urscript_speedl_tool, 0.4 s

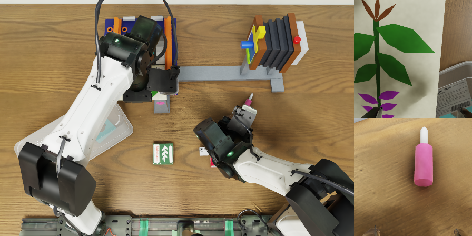R 186 835 277, 36 60 72, 89 0 -45, 41. L -92 707 321, -1 99 17, 2 17 -99, 40. Camera 890, 1 94 33, 100 -1 0

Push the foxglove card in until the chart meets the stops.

speedl(in_tool([0.000, 0.000, 0.030, 0.00, 0.00, 0.02]), a=5) # right
rq_move(144) # right
speedl(in_tool([0.000, 0.000, 0.000, 0.00, 0.00, 0.00]), a=5) # left
rq_move(148) # left
